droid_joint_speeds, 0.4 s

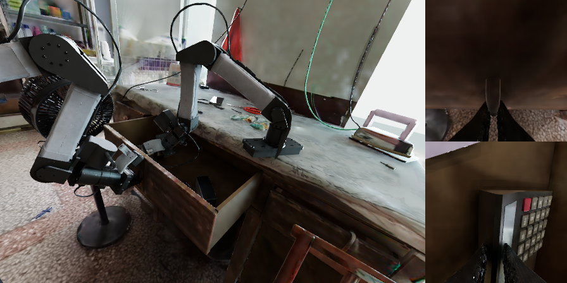R joints 51 153 62 40 10 -71, 317 -65 67, 53 35 -77, 69 35 64, 18. L joints -79 162 44 82 -17 -11, 124 15 76, 43 -71 -57, -86 -52 0, 9. Camera -391 -21 498, 82 -35 -44, -32 -94 15

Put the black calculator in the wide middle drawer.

[0.00, 0.00, 0.01, 0.01, 0.01, 0.01, 1.00, 0.00, 0.00, 0.00, 0.00, 0.00, 0.00, 1.00]
